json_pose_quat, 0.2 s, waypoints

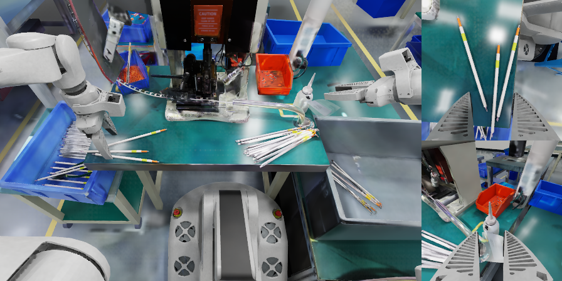R 591 -320 148, 61 48 -63, 61 -79 -2, 51. L 463 405 37, 0 -1 -100, -100 -8 0, 87. Camera 23 76 660, 59 0 -81, 0 -100 0
{"right": {"position": [0.591, -0.320, 0.148], "rotation": [0.147, -0.857, -0.286, -0.402], "gripper": 0.051}, "left": {"position": [0.463, 0.405, 0.037], "rotation": [0.002, 0.734, -0.679, 0.003], "gripper": 0.087}}

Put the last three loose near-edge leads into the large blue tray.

{"right": {"position": [0.602, -0.312, 0.157], "rotation": [0.145, -0.851, -0.288, -0.414], "gripper": 0.052}, "left": {"gripper": 0.088}}
